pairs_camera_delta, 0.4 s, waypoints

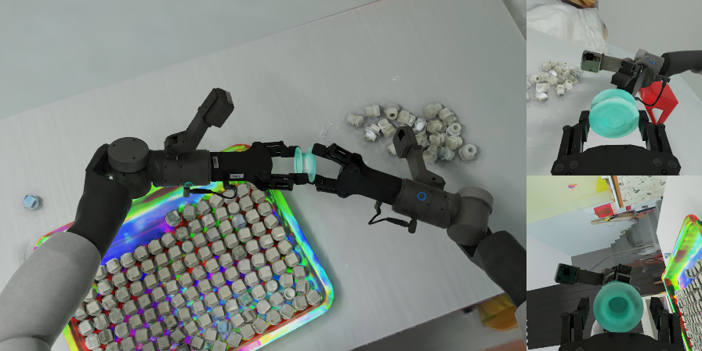R 82 -18 1051, -94 -32 9, -11 56 82, 71. L 53 -17 1044, 98 -2 17, 14 68 -72, 56. Camera 1162, 0 -35 -94

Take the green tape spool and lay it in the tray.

R: position x=+13 y=+4 z=-2 rotation rx=+0.0 ry=+0.0 rz=+0.0 grip=+1 | L: position x=-48 y=+10 z=+2 rotation rx=-4.1 ry=-7.7 rz=-1.7 grip=-41
